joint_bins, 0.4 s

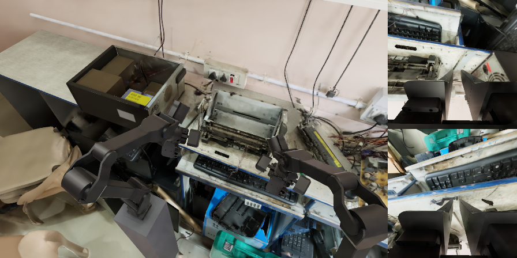R joints 36 109 66 -34 14 -133, 333 -119 21, 32 -7 -94, 21 98 0, 12. L joints -10 65 42 -34 -11 164, 287 291 122, 56 10 -83, -16 99 1, 15. Camera -191 -3 844, 57 27 -78, 43 -90 -1

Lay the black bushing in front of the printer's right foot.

116 95 128 104 135 128 60 128 128 128 128 128 128 47
